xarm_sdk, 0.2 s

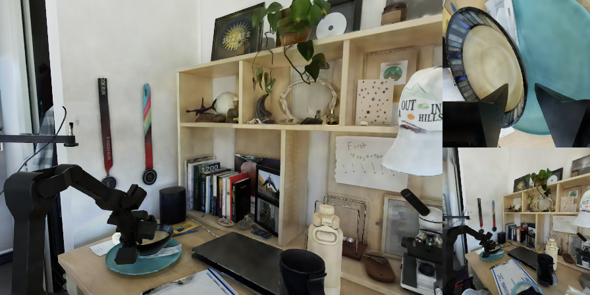R 330 234 63, 39 33 -86, -55 -66 -50, 37. Camera 17 -568 507, 65 75 -11, 76 -65 0
arm.set_servo_cartesian([330.1, 233.9, 62.6, -149.7, -4.3, -42.3])
arm.set_gripper_position(367)

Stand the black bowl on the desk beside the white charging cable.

arm.set_servo_cartesian([329.9, 233.8, 62.1, -149.6, -4.6, -42.3])
arm.set_gripper_position(0)
